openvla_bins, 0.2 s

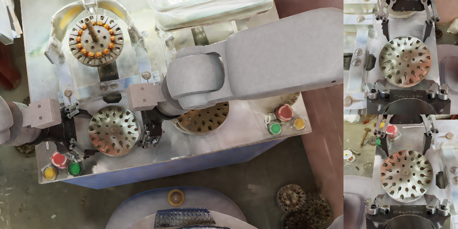R -86 30 824, -43 29 86, -18 -96 24, 79. L -177 46 819, 43 13 90, 21 95 -24, 79. Camera 836, 0 -24 -97

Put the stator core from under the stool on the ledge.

128 129 129 127 128 129 190 128 129 129 129 128 128 191
